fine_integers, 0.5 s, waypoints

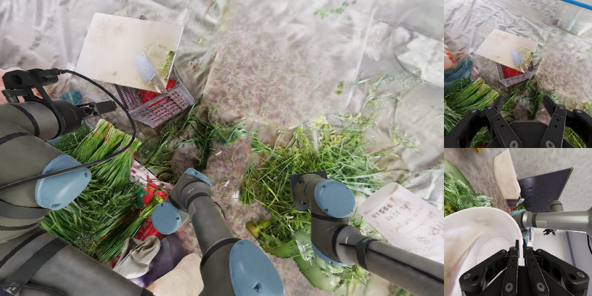R -178 -577 445, 19 95 -25, 12 23 97, 9. L 373 365 615, 48 2 -87, 1 -100 -1, 88. Camera 142 -17 1049, 13 11 -99, -14 -98 -13
-17823,-57718,44467,3251,23994,18708,946,37300,36533,61454,-30288,-185,-7829,8759

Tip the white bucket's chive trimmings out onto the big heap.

-17394,-58165,44697,2951,24641,18646,13,37301,36533,61455,-30289,-184,-7829,8760
